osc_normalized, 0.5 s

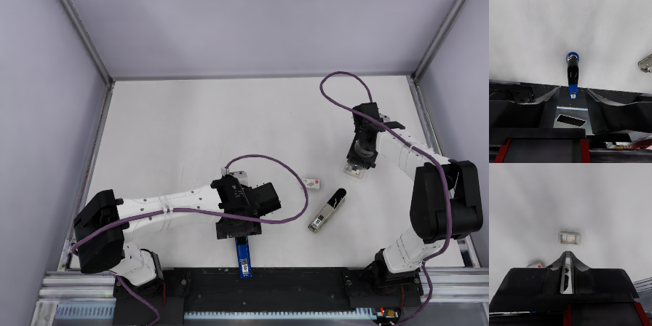R 335 -283 69, 37 -18 -91, -42 -91 1, 11. L 116 69 107, 29 4 -96, 12 -99 0, 57. Camera -167 28 963, 50 3 -87, 0 -100 -3

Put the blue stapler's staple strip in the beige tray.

[0.000, -0.003, -0.002, 0.005, 0.008, -0.003, 0.88, 0.000, 0.000, 0.000, 0.000, 0.000, 0.000, -0.27]
